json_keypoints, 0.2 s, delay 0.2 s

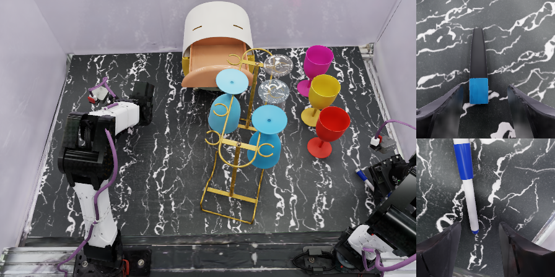R 185 -452 31, 37 14 -92, 40 -92 2, 47. L 427 363 45, 33 83 -45, 94 -35 3, 53. Camera -173 23 951, 51 2 -86, -1 -100 -3
{"right": {"points": [140.8, -468.6, 140.7, 172.1, -421.1, 29.9, 198.5, -482.2, 31.2]}, "left": {"points": [387.7, 263.3, 99.2, 461.1, 350.2, 46.3, 392.6, 375.9, 44.2]}}

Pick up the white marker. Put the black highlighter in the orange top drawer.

{"right": {"points": [135.6, -466.4, 126.6, 164.4, -417.0, 16.1, 190.5, -477.4, 15.5]}, "left": {"points": [384.9, 268.2, 77.6, 455.9, 354.1, 19.7, 386.5, 380.1, 20.6]}}
